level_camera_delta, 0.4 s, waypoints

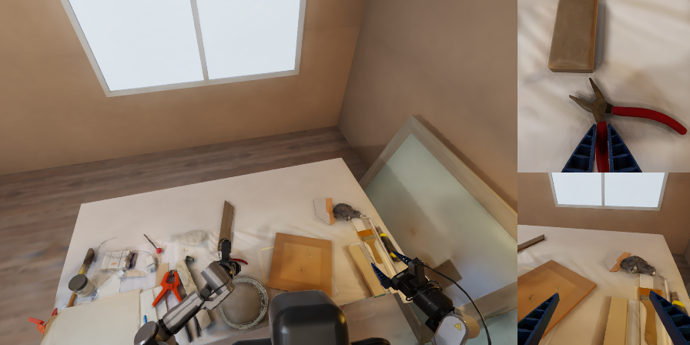R 455 957 454, -43 26 87, 90 -1 44, 101. L -154 1161 534, 0 79 61, 100 0 1, 11. Camera 1172, -1 72 69, 100 2 0

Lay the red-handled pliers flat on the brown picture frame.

L500457501501500500489
